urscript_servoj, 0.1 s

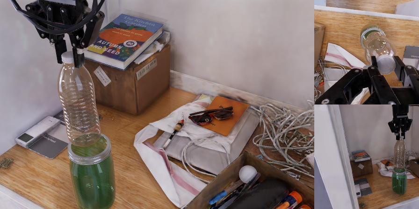R joints 33 -3 -21 -112 -2 109 11, 531 113 377, -1 0 -100, -6 100 0, 31. Camera 102 -284 666, 73 39 -57, 47 -88 0
servoj([0.5823, -0.0443, -0.3661, -1.9522, -0.0276, 1.9109, 0.1860])
rq_move(166)

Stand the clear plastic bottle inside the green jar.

servoj([0.5861, -0.0864, -0.3563, -2.0009, -0.0474, 1.9325, 0.2182])
rq_move(254)
